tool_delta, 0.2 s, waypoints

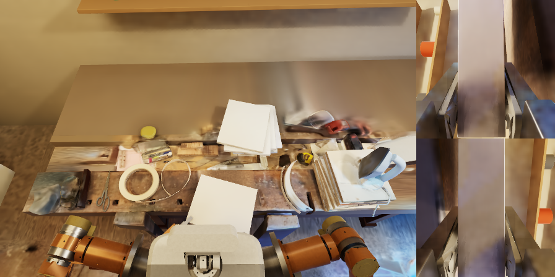R 138 1172 186, -14 1 99, 0 -100 1, 18. L -108 1172 260, 71 0 70, 0 100 -1, 18. Camera 1299, -2 85 52, 100 2 0

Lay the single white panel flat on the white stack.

R499511500499500500482 L500489500501500501482
